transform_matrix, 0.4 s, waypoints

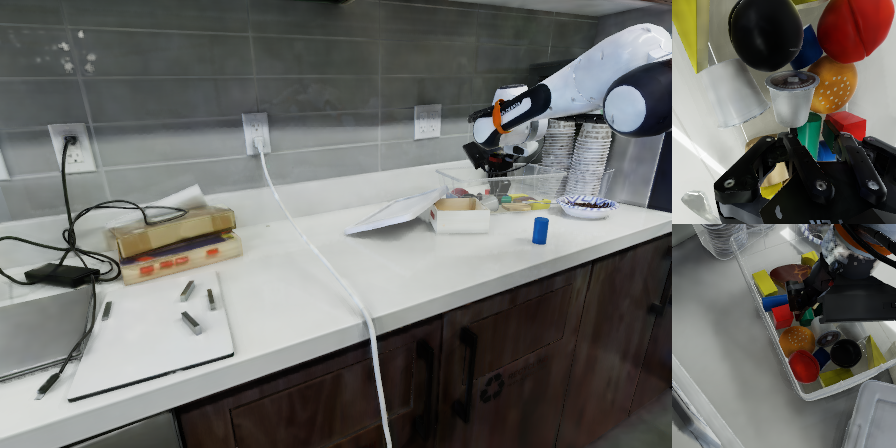R 802 -320 28, 20 -19 -96, 83 -49 27, 37. Camera 43 627 329, 85 -42 -32, -45 -89 -4
matrix: 0.523 0.828 0.201 0.802 0.850 -0.491 -0.189 -0.320 -0.058 0.270 -0.961 0.028; gripper: 0.037

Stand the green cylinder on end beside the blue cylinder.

matrix: 0.524 0.824 0.216 0.807 0.851 -0.497 -0.168 -0.319 -0.031 0.272 -0.962 0.022; gripper: 0.036
